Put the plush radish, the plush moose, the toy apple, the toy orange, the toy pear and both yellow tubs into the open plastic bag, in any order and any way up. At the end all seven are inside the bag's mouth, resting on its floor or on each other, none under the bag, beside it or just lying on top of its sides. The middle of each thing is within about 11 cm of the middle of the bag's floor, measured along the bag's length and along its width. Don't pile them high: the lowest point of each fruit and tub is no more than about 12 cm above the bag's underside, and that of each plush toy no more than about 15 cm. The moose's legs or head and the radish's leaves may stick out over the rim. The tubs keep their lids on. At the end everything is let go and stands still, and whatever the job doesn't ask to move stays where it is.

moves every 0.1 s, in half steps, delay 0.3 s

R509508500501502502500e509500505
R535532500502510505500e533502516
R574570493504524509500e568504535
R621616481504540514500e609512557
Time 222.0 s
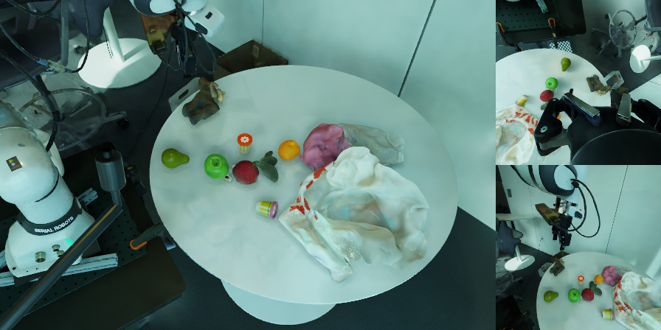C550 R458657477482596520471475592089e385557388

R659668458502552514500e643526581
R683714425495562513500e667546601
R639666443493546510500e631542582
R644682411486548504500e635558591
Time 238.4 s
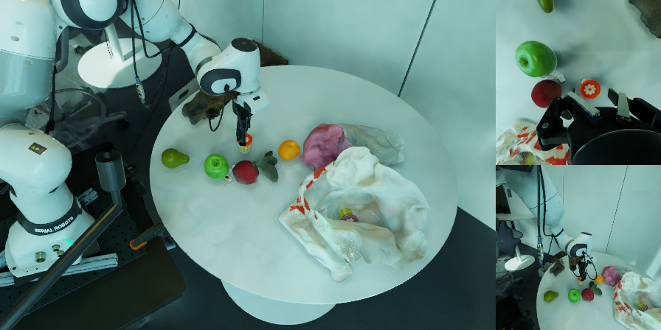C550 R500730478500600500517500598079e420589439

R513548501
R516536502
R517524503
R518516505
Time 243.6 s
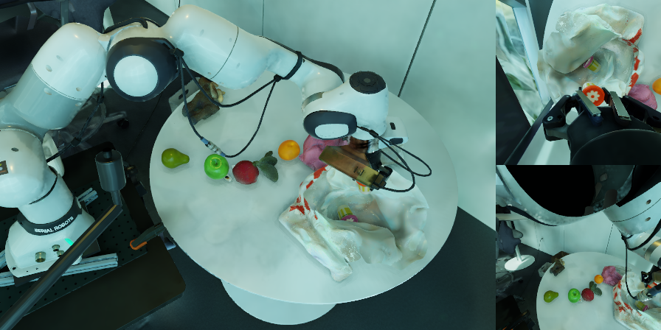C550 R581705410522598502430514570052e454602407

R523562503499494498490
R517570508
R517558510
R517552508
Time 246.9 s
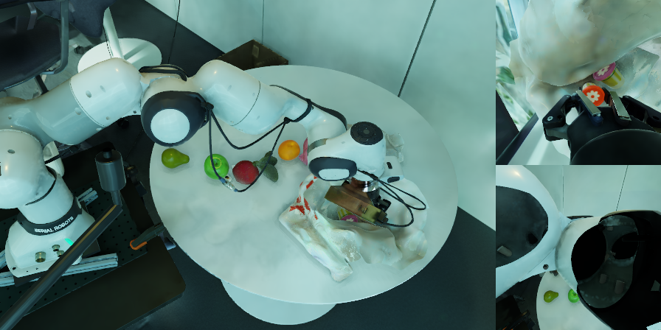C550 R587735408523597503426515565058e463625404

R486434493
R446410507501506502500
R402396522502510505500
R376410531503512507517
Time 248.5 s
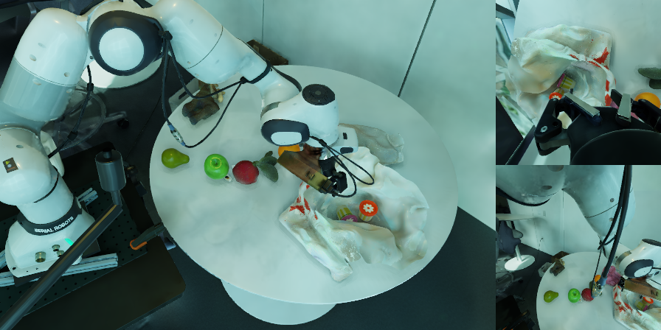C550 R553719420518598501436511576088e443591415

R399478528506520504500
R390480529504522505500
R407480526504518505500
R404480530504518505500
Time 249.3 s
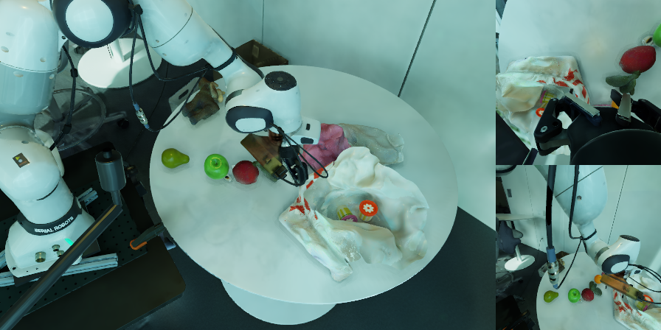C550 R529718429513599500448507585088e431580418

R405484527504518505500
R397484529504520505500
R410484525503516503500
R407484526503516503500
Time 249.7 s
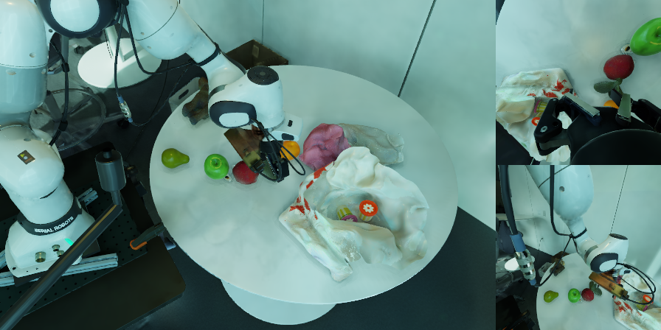C550 R518718433511599501455504589088e425576419

R404486525502518504500
R397488529502520505500
R412488524502516504500
R411488527503516503500
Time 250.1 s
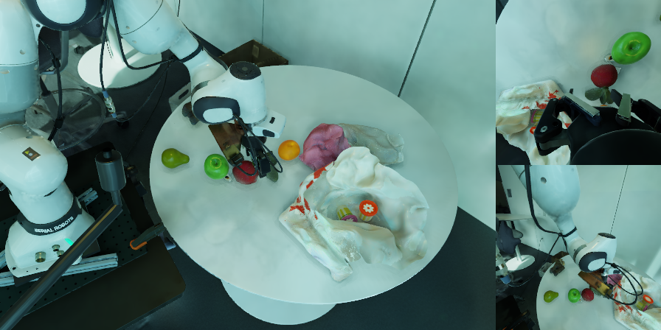C550 R506718438509600500463503593088e419573419

R407488526503518503500
R399490530504518505500
R413488526504516505500
R411490527504514505500
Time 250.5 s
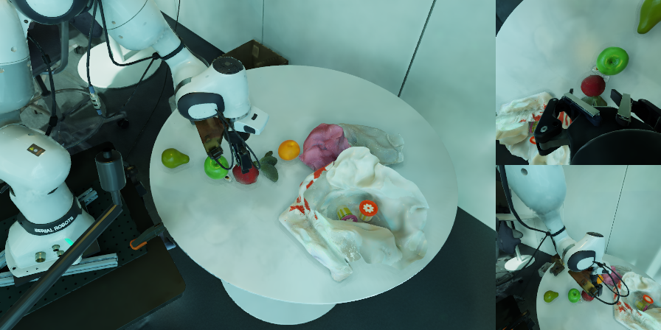C550 R495719442507600500470503596088e413570419

R408490525502516504500
R401492529502518504500
R415492525503514503500
R411494527504514505500
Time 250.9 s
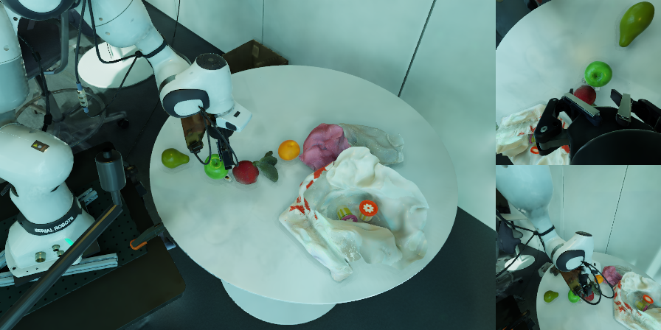C550 R483719446505600499478502597088e409568418

R409496527504514505500
R402496531504516505500
R416494527503512503500
R414498528503512503500
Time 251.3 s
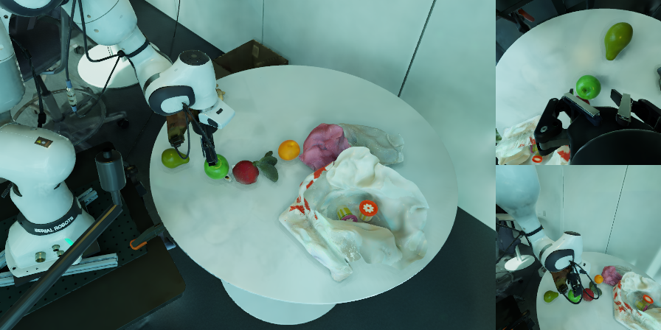C550 R472720451503600499485502599088e405567417

R409500527503512503500
R406502529503512503500
R416500527503510503500
R422502526503508503500
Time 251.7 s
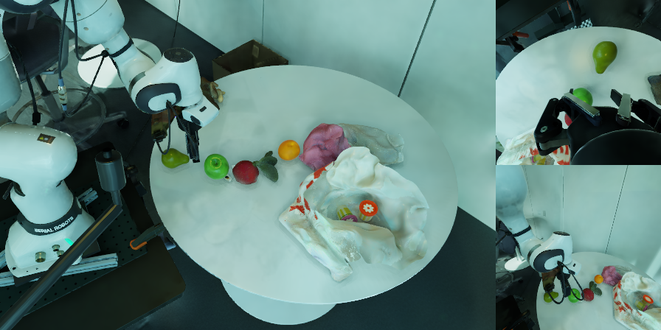C550 R461722455502600499490501600088e401566417

R433504521504508505500
R440504518504508505500
R448504517503506503500
R456502513503506503500
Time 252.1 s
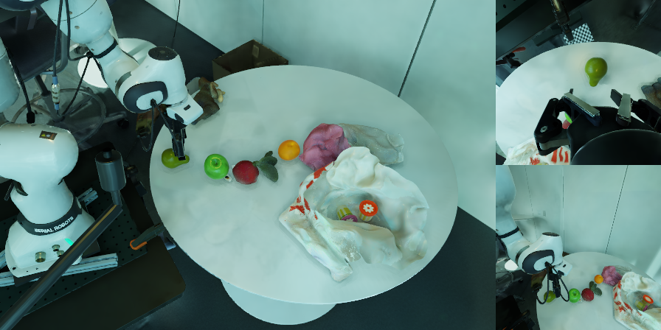C550 R450724459502600498494502600088e398565418

R460502513503506501500
R465502511503506501500
R467504510
R468504508
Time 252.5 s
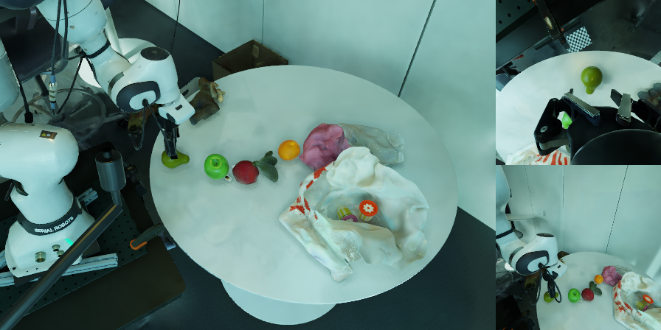C550 R445725461501600499496501600088e397566419

R468506508
R474504505
R480502504
R486502502
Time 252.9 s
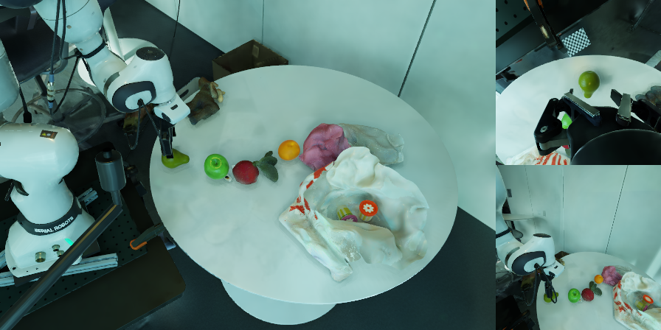C550 R442725462501600500496500600088e396566419

R487500501
R487500501
R487500501
R489500500
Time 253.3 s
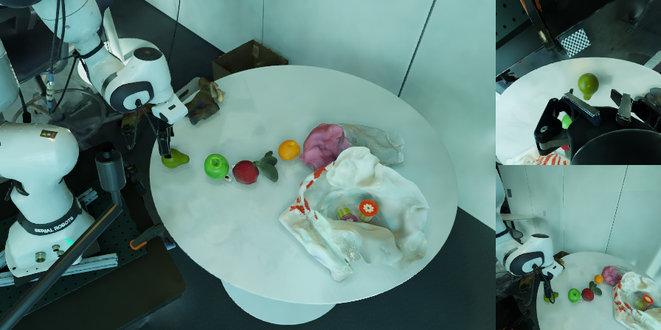C550 R441726463501600500497500600088e396566420

R491498500
R496498500
hold
hold
R500496500
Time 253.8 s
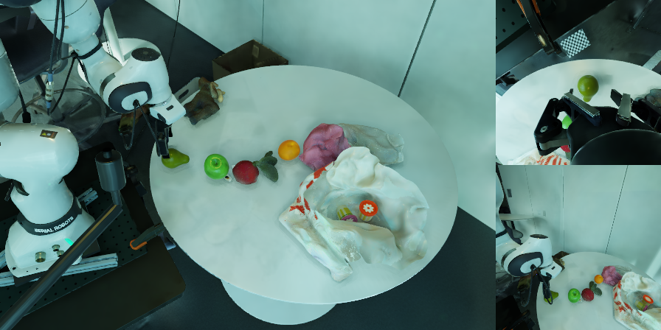C550 R440726463501600500498500600088e396566420

R500496500
R500496500
hold
hold
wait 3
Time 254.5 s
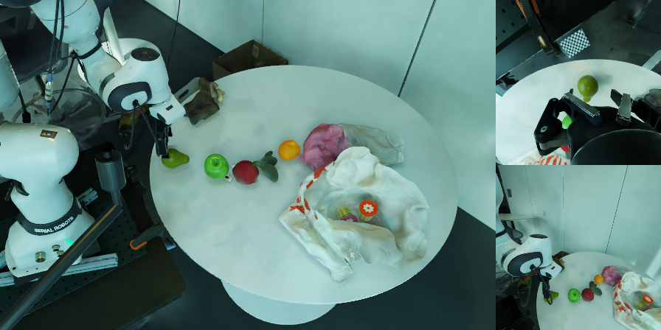C550 R440726463501600500498500600088e396566419

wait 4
R504526498
R508552499
R510574498
R514590498
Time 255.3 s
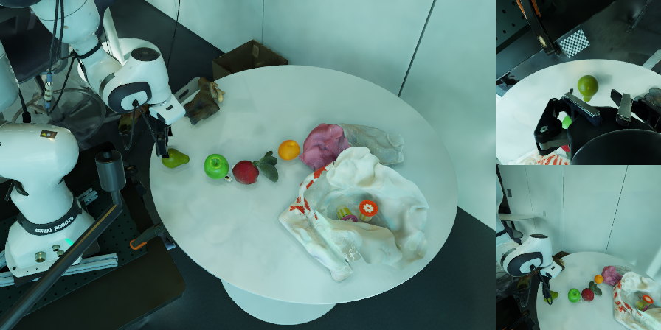C550 R439726463500600501499499600088e396566420

R515586500
R513578505
R511556506
R510536509
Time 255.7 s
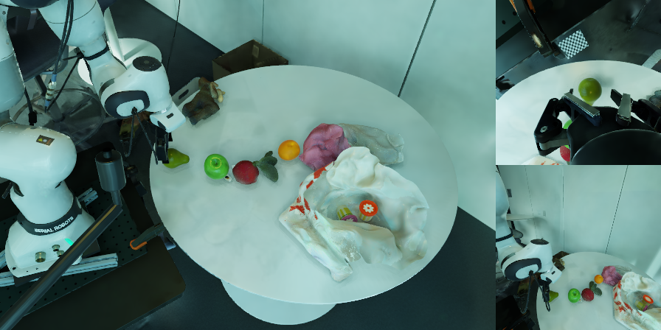C550 R439733462500600502499498600088e400570425

R508522508
R508514508
R505512506
R504512505
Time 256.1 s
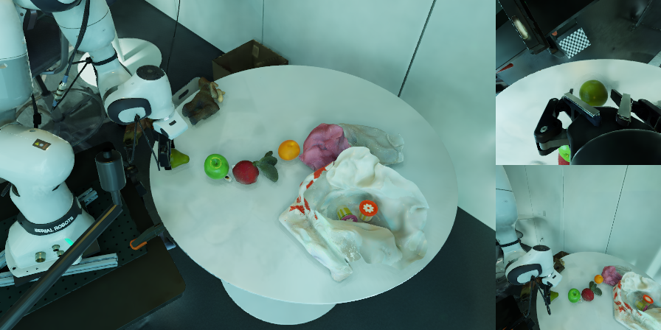C550 R440739462500600500499500600088e403574431

R504512505498498501460
R503510503498500501460
R503508501498500501460
R502504499500500500460
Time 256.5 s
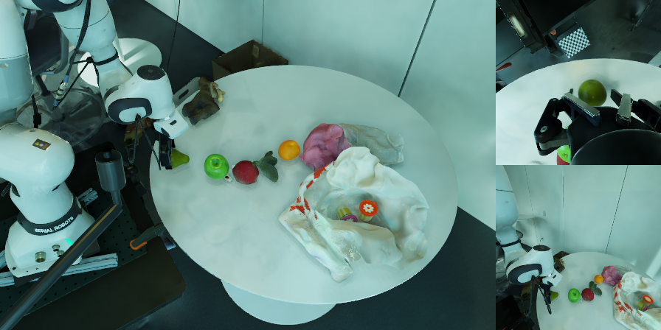C550 R440739462500600501498499600086e403574431

R500500500500500500460
R499500498500500500460
R505472496500498500460
R512446492500498500460
